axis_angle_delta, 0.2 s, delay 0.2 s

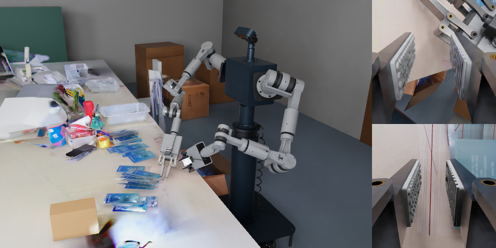R 515 219 28, 41 54 -73, 86 -51 11, 20. L 447 303 112, 16 -80 -58, 25 -54 81, 29. Camera 939 1676 838, -32 -88 -34, -94 34 0

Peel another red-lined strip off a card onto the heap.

right position: 0.0 0.0 0.0; gripper: 1.5
left position: 0.0 0.0 0.0; rotation: -0.84 0.31 -0.45 0.1; gripper: 3.0
